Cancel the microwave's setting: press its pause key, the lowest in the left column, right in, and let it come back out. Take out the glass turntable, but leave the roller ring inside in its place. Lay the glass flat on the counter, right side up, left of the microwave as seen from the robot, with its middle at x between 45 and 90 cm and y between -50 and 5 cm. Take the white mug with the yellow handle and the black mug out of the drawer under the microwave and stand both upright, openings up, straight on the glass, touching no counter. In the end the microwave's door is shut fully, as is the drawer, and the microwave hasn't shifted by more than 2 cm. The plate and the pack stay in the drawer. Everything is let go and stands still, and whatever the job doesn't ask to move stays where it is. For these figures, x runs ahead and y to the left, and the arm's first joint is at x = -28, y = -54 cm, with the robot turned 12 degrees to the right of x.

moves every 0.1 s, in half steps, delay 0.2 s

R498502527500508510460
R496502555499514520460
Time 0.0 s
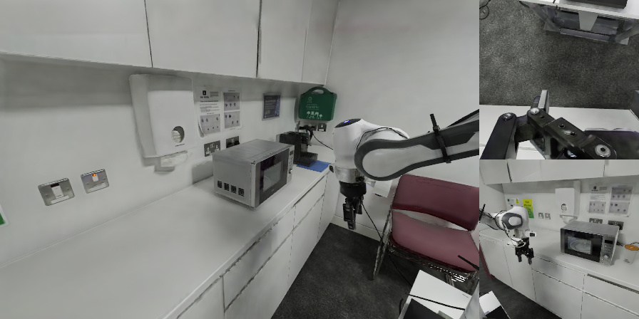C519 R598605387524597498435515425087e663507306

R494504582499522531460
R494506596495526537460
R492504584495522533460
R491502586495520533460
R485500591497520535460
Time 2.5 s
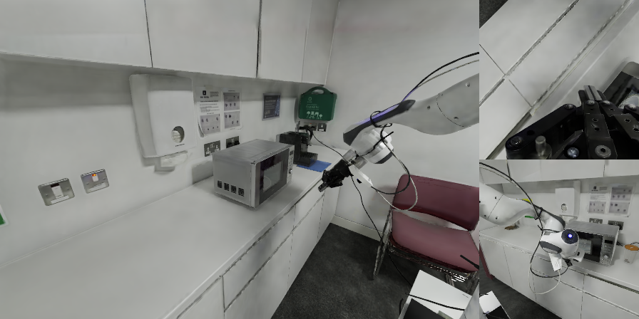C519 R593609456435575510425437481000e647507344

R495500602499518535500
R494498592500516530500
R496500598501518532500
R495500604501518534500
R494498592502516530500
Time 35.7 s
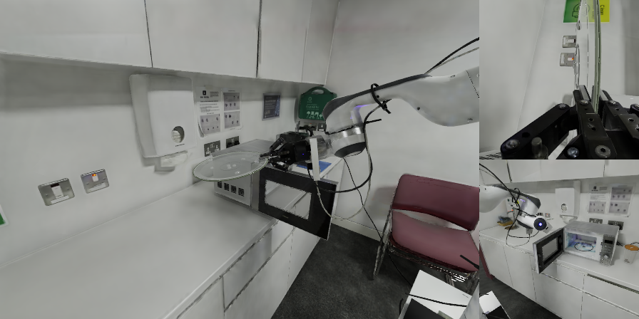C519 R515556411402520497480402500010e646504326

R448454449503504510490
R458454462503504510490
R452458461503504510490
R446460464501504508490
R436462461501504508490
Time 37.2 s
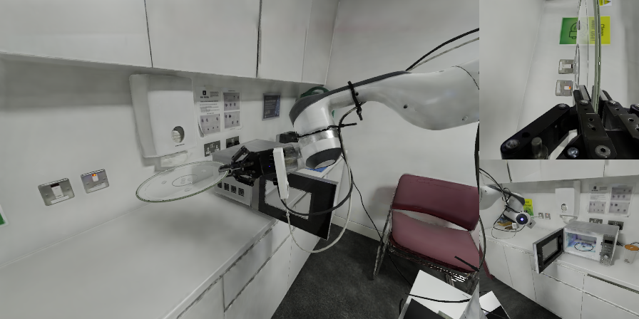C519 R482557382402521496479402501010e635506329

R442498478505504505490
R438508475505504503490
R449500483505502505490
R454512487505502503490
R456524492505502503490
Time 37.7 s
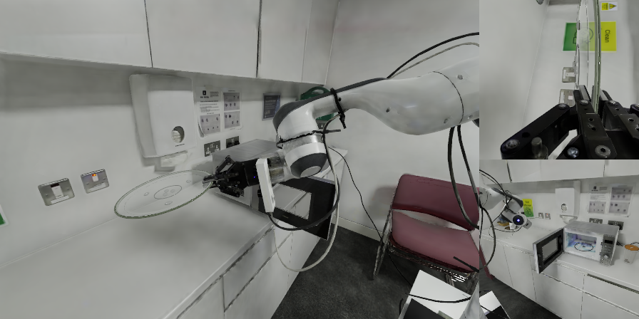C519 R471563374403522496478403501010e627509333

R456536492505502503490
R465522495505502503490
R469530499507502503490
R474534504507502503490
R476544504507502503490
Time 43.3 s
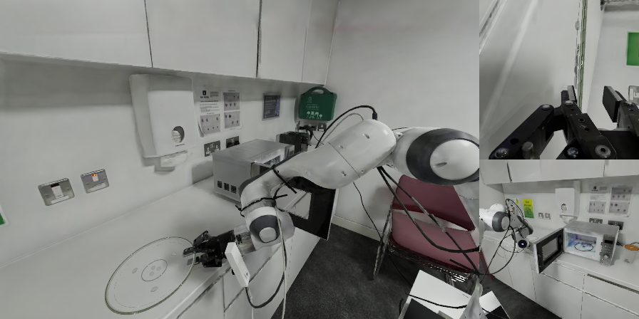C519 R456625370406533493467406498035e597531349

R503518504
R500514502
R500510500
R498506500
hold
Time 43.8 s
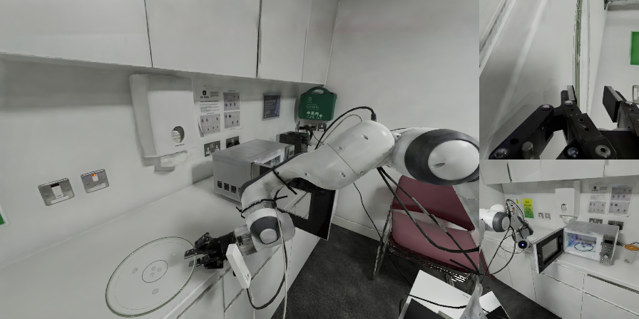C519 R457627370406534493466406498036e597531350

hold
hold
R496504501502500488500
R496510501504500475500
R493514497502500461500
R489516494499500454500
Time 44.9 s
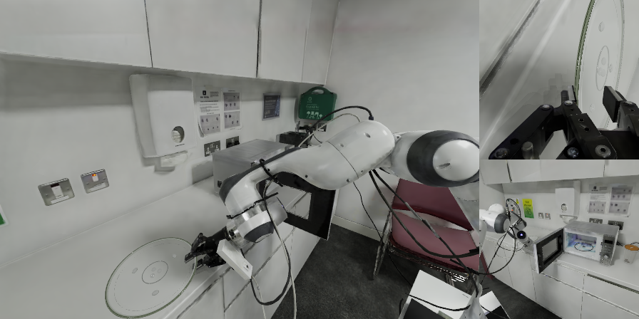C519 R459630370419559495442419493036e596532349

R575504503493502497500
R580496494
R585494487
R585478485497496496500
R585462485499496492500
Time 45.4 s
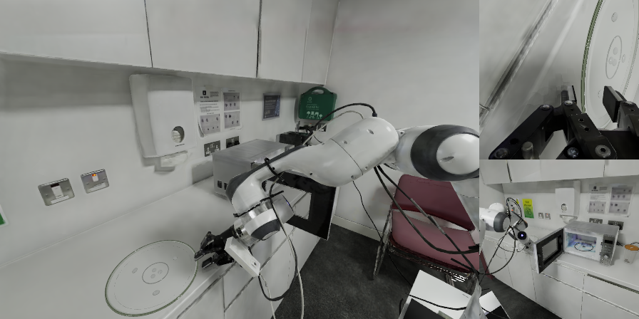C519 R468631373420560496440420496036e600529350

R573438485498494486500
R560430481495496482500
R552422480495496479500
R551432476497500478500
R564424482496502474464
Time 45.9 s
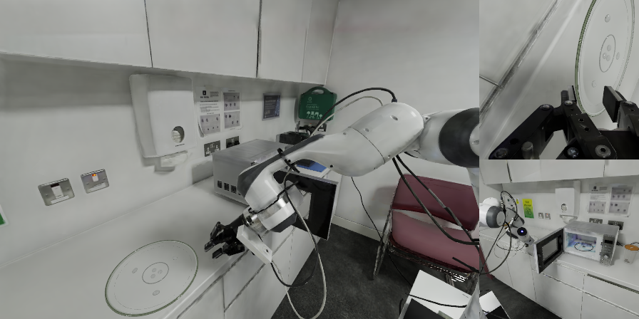C519 R475620375424565494436424492036e608521346

R564446484494502477464
R577430490494502471467
R593442502492506473477
R607452514490510475486
R618464519491512479500
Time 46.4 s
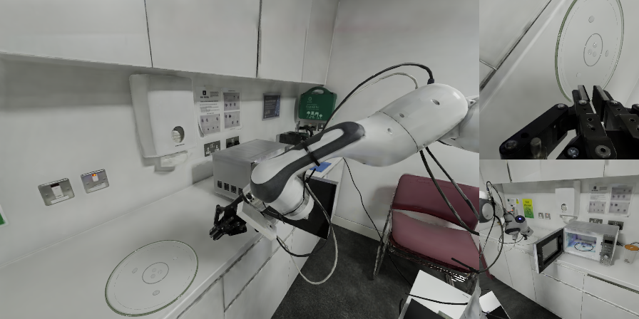C519 R480604376432573496428432490003e618513338

R600486509491510483500
R600494509492510485500
R603496513492512485500
R610494522492512485500
R595496516492510485500
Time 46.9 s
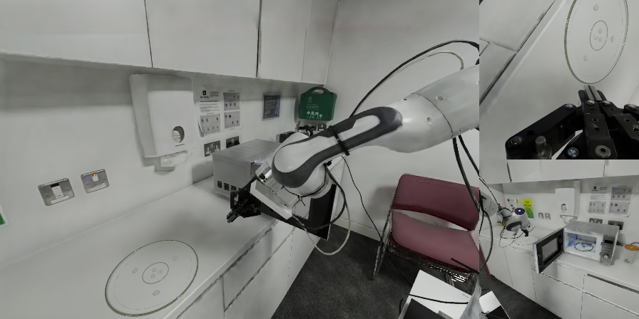C519 R493596381436576499424436495000e629508332

R600494517492510487500
R602492517492512487500
R610490522492514485500
R595494514492512487500
R597492514490512487500
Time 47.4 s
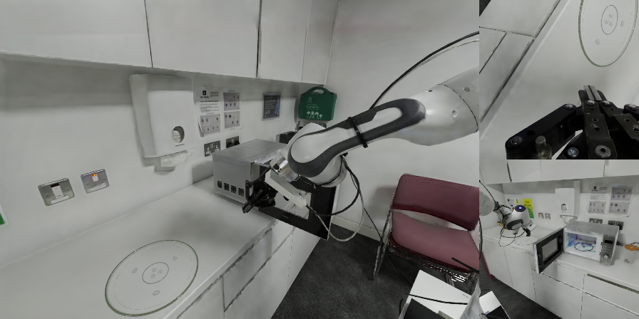C519 R506591389438579503421438499000e638506328

R599492515490512487500
R606492521490514485500
R593496514492512487500
R595494514492512487500
R597494514492512487500
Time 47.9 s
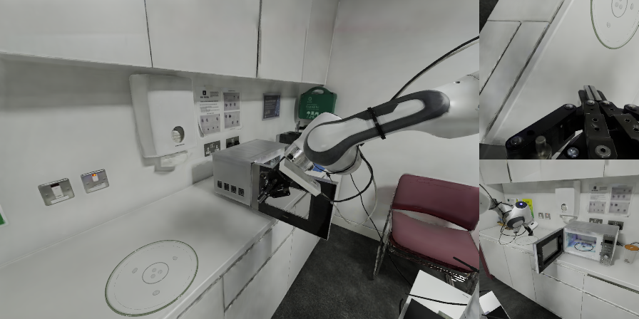C519 R519586396442581506419441505000e646504323

R604490519490514487500
R591496513490512489500
R593494512490512489500
R595494514492512487500
R602492519492514487500
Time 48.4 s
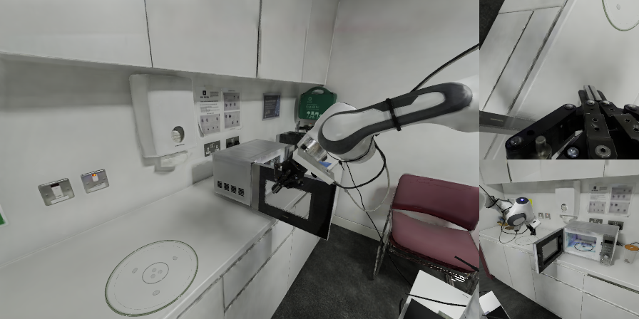C519 R531581402444583509418444510000e652504318

R587496511490512489500
R588502517490512489500
R588508523491512491500
R596510532490512489500
R580514522491510491500
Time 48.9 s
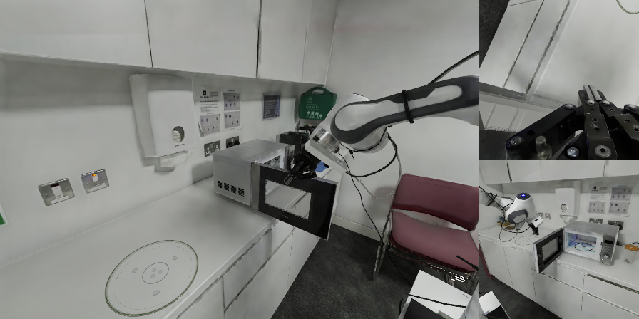C519 R544577409447584512417446514000e657505314

R577518527491508493500
R576524533493506493500
R581528544493504493500
R570528534493502493500
R565528541493504493500
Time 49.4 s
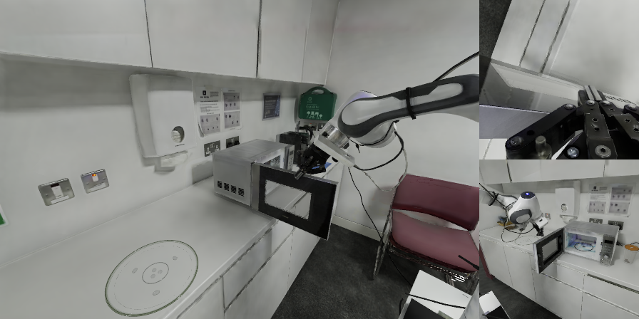C519 R556576419449585515418447520000e658505314

R562526551493506493500
R562526562491508495500
R548522551491506495500
R543520560491506495500
R536518567491506495500
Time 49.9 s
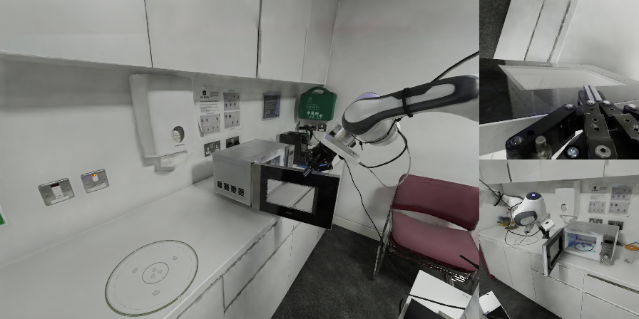C519 R567577430450585518419447525000e658505316

R536518580491506495500
R530518564491504495500
R527520571491506495500
R523520575491506495500
R523518584491508495500
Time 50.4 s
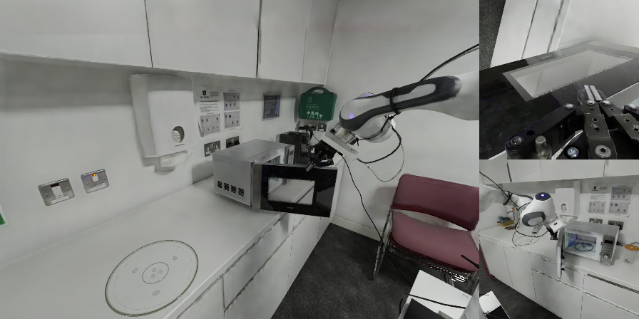C519 R572578443452585521420447529000e654504323

R518518568491506495500
R517518574491506497500
R514518579490506498500
R511518587490506500500
R507518572490504500500
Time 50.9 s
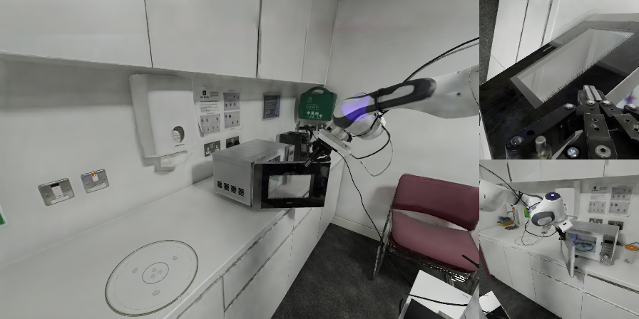C519 R575578457453585524422448534000e649505332

R499518575492506501500
R494518580492506503500
R489516589493508507500
R491516572493506505500
R485518577493506507500
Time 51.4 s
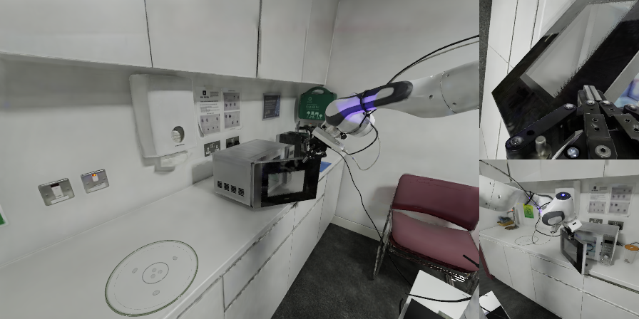C519 R577578472455585527424447537000e644507342

R478518582493506507500
R473516591493508509500
R477516574493506507500
R475520579495508507500
R472524583495510509500
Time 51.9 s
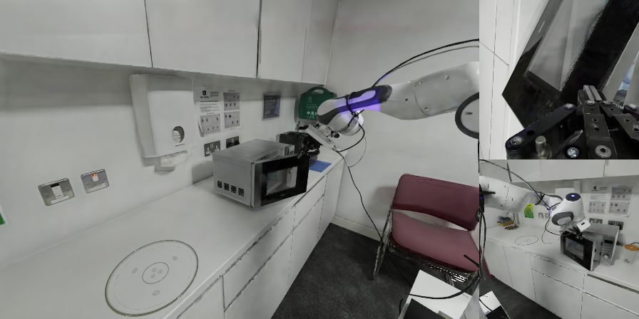C519 R574578486453583531427444540000e638511353

R469524592498514512500
R475522575496512511500
R472524573496512511500
R470524571498512510500
R469518561497512509500
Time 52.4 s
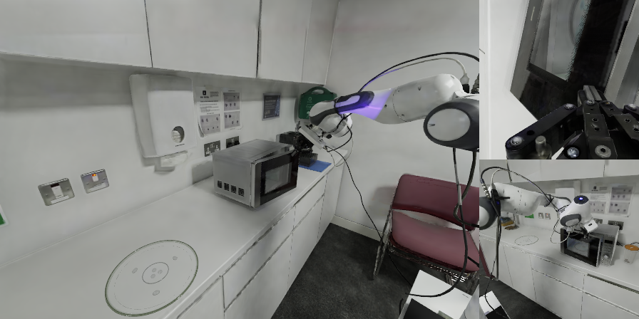C519 R571580499452580535431441542000e634516363

R467518549495510507500
R465516538493506507500
R464514530493504505500
R463514526493504505500
R463516524493504505500
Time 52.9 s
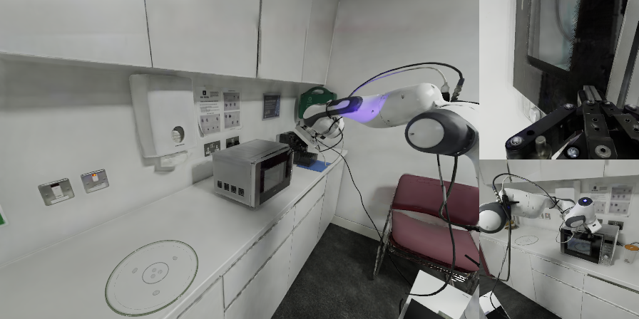C519 R566580508451579538434438543000e630521369

R461516526493504505500
R457516527492504503500
R456516529494502503500
R454516529494502503500
R454516529494502503500
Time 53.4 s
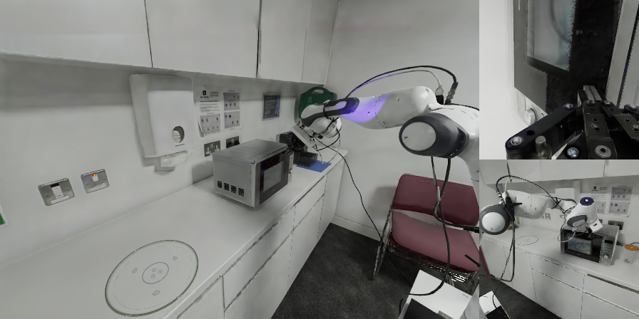C519 R565580510451579537435439544000e629523371

R454516529494504503500
R454514527
R454514527
R454514527
R454514527
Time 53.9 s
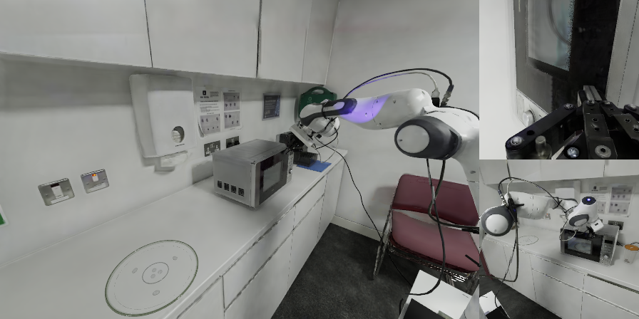C519 R564580510451580535434440545000e629525373

R454514527
R454514527
R454514527
R454514527
R454514527
R477512509
R503510491
R510508486
R531510465
R548512442499500506500
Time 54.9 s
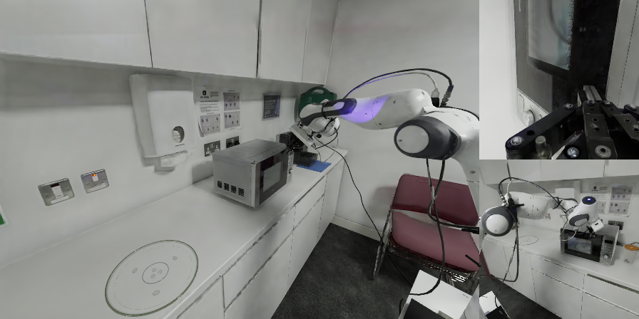C519 R565580511451580536435440546000e629524372

R565516420497498507500
R562532402497498509540
R552548391498496512540
R539564383498496514540
R525580385498494514540
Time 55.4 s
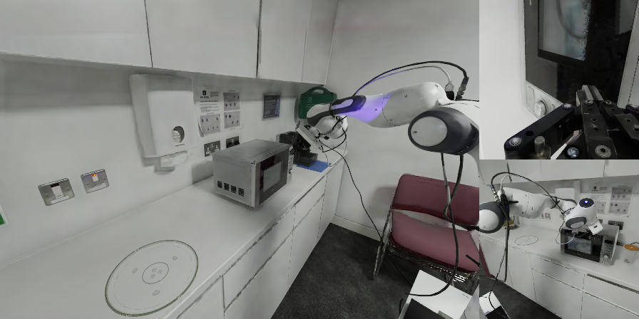C519 R573581505449577539437436544012e633519366

R516588388498494516540
R508590394500496516540
R506568418500496512540
R506566420500498512538
R504564420500496514529
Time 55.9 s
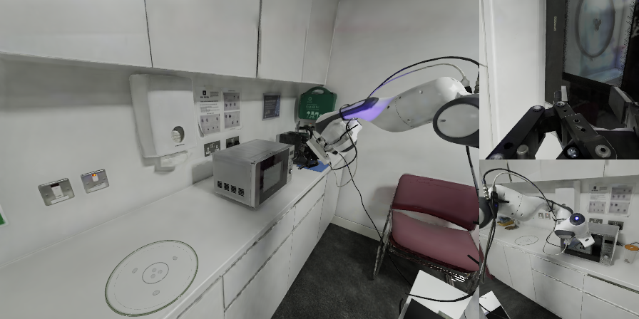C519 R575594491441571539442429541058e637513358

R503572415502496516520
R506558430502498512511
R505560428502498512500
R503562427502498514500
R502570419502496516500
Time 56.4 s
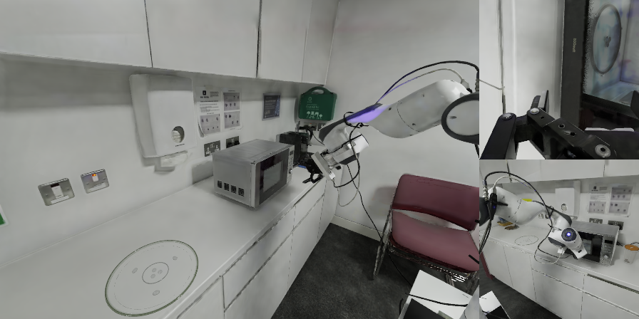C519 R575605482435565539447424538087e638512356

R504556433502498512500
R504556431502496514500
R499556427502496516500
R498564419503494520500
R500550435500496516500
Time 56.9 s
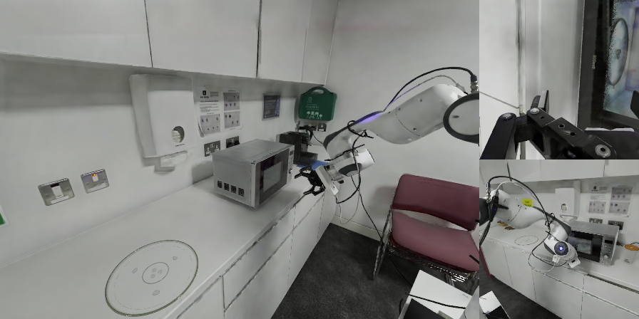C519 R574616472430559540452420535087e638512356

R499554437502496516500
R495560442503496518500
R493574436505496519500
R497562450502498516500
R494570462502498516500
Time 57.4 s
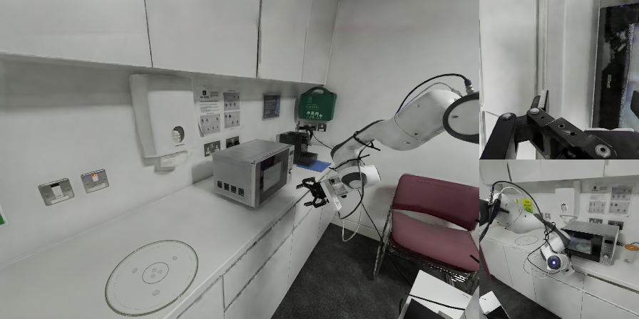C519 R573626462424552540458415531087e638513357

R490574473504500516500
R485586478507500517500
R484600488507500517500
R484602498506500515500
R485594510506502513500
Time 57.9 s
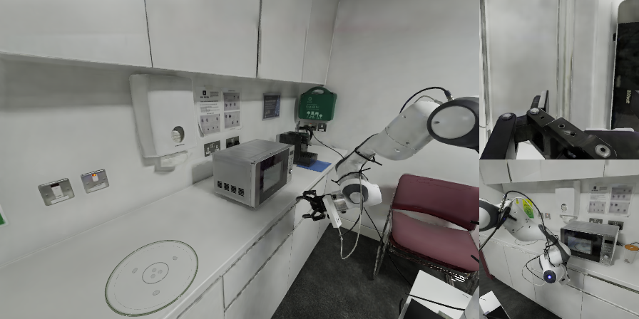C519 R571640457420544540465411528087e636517365

R487576518506504511500
R485562520506504511500
R487550518505504509500
R490542516505502507500
R494536513503502508500
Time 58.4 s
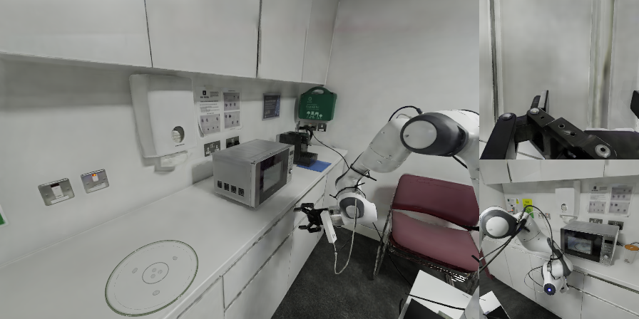C519 R568653458417538541469408524087e633525375

R496530513503504508500
R498526512503504506500
R498526510503504506500
R497524509501504506500
R497522507501504506500
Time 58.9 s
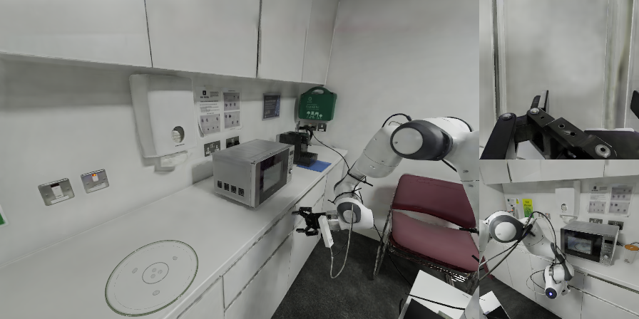C519 R567658459416536541471407522087e631530380

R499518506501504506500
R501512504501504506500
R501508504
R502506502
R502506502
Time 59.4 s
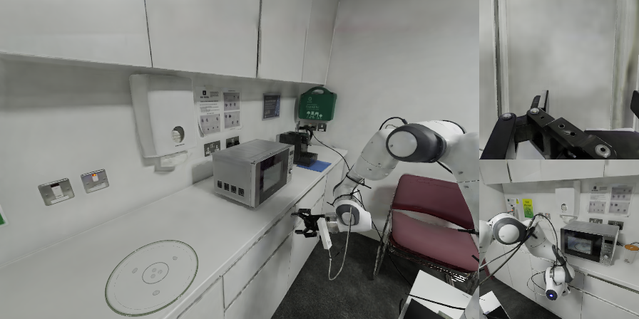C519 R566660460416535541472407522087e631532382

R502506502
R504506499
R502504500
hold
hold
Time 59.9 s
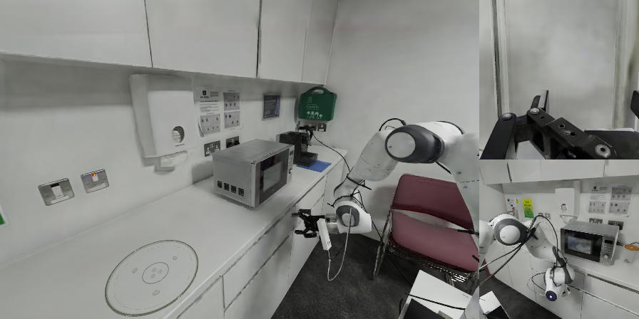C519 R566661461416534543474406522087e631533383

hold
hold
hold
hold
hold
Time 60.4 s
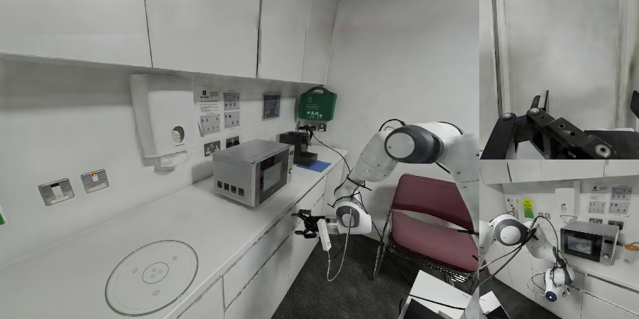C519 R566661460416533543474406522087e631534383

R491506509
R478512517
R478512517
R475520520
R475524522
R475526522
R480524517497500494500
R480522515497500492500
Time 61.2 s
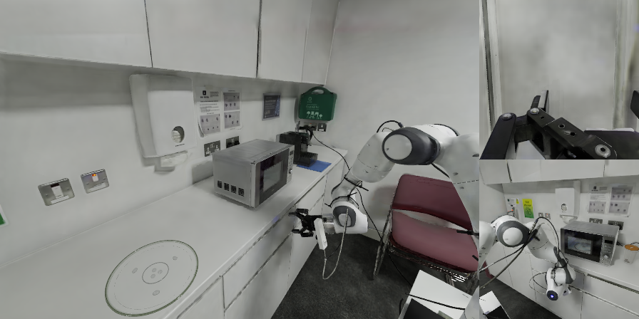C519 R562661464415531543476405521087e630536384

R482520515495500493500
R480518515495500493500
R478516515495500493500
R478518515493500495500
R483518511493500495500
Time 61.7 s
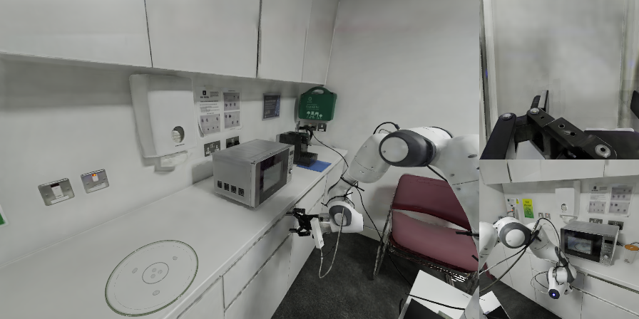C519 R560662466416532543474406520087e629537385

R487518508493500495500
R493516505493502495500
R494516503491502497500
R494514501491502497500
R494514501493500497500
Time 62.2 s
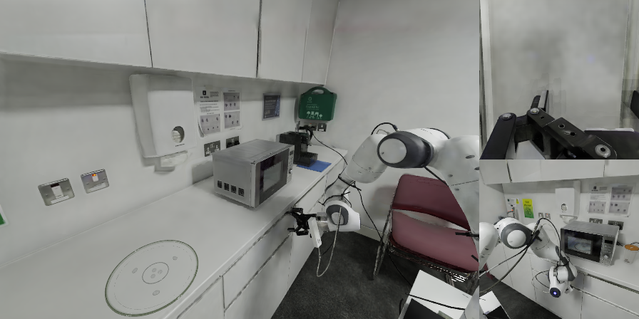C519 R558663467416533543474406520087e628538386

R494512501493500497500
R496508501
R500504502
hold
R504500501
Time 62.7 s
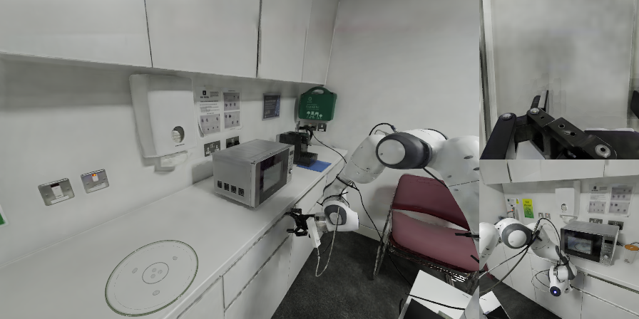C519 R557665467417535542473407524087e627539386

hold
hold
hold
hold
hold
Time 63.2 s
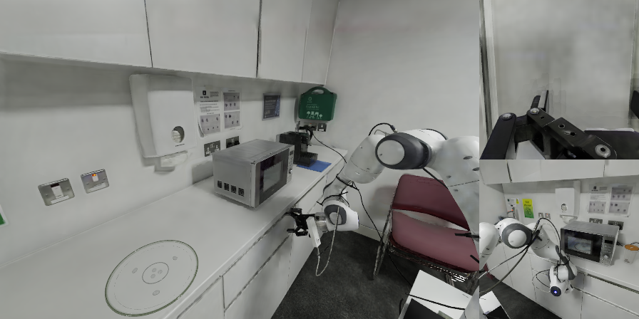C519 R558665468417535543472407524087e626539386

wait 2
R500510498
R502518498498498498500
R502538498497498496500
R502554498497500494500
R502550500497500494500
R504548497497500494500
R516548485492500489500
R527546476488500486500
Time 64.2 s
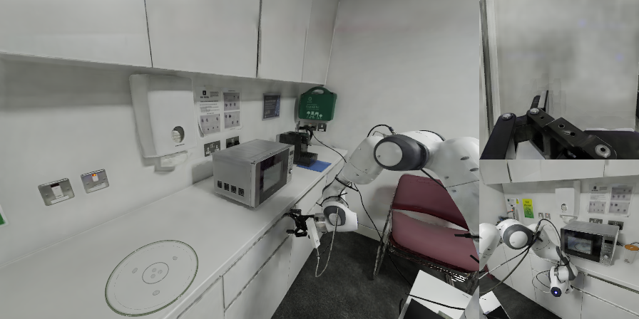C519 R557666468416535542473407524087e626540386

R537546466485500480500
R546546459482500476500
R555544451480500473500
R564544444480502473500
R572544439478502473500
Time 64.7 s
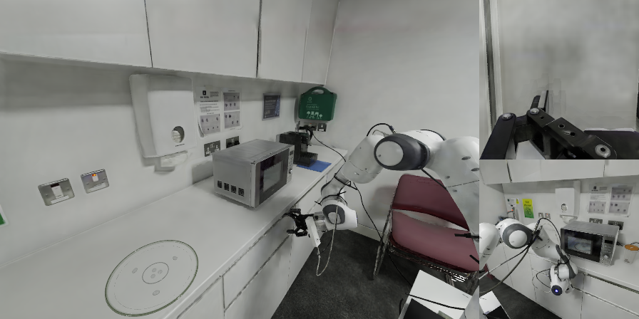C519 R558666468418541540468409527087e626539385

R575542434478502473500
R582540427475500469500
R587538422473500468500
R600534412468500462500
R609528403466500461500
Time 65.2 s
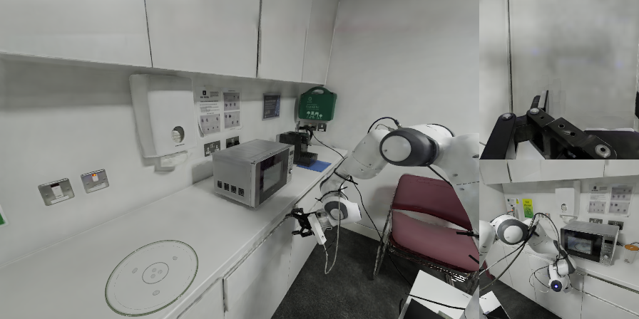C519 R564666463423553535458416535087e626533381

R603526408468502464500
R607522405468502464500
R609518403466500463500
R600516410471500466500
R603516406473502468500
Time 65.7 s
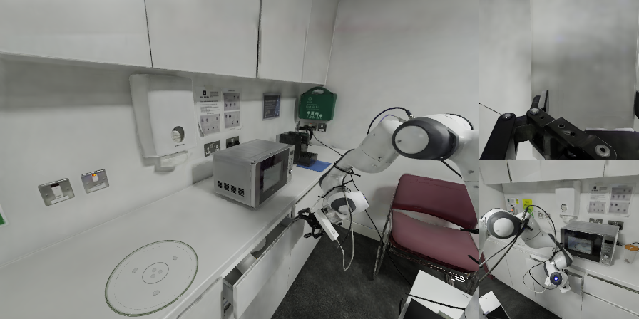C519 R576665453434571524444432546087e628526374

R605516403475502469500
R610514399473502470500
R594516411478502477500
R596516409481502479500
R599516406481502479500
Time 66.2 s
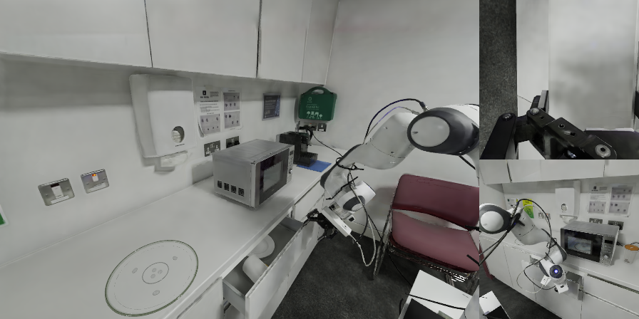C519 R588664443445583513434448554087e631520367

R607514401480502477500
R590516412483502480500
R594516409485502478500
R597514407483502478500
R604514399480502477500
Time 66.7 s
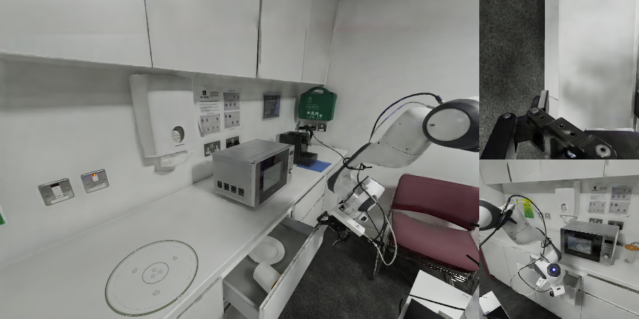C519 R600663434453588507430458558087e635515361

R588514412483502480500
R591514407483502480500
R595514405483502480500
R598514400483502478500
R595514403483502480500
